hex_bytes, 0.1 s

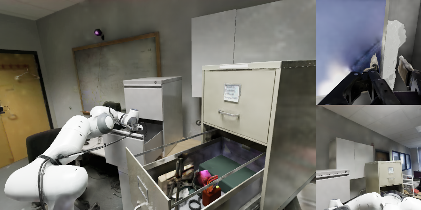R -276 647 1225, -20 98 5, -86 -20 47, 40. Camera 764, -1 23 97, 100 5 0

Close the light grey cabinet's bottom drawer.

8028087D48008008008B8
